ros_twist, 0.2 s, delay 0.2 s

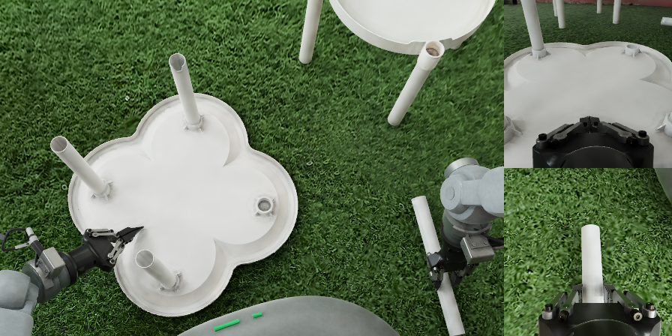R 163 -399 30, -40 4 -92, 9 100 0, 28. L 440 159 22, 34 -78 -53, -92 -40 -1, 0. Camera 119 8 1248, 30 -8 -95, -26 -96 0

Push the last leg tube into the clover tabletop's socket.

right_twist: {linear: {x: 0.096, y: 0.100, z: 0.055}, angular: {x: 0.17, y: -0.54, z: 0.22}}
right_gripper: {position: 0.000}
left_twist: {linear: {x: 0.000, y: 0.000, z: 0.000}, angular: {x: 0.00, y: 0.00, z: 0.00}}
left_gripper: {position: 0.000}
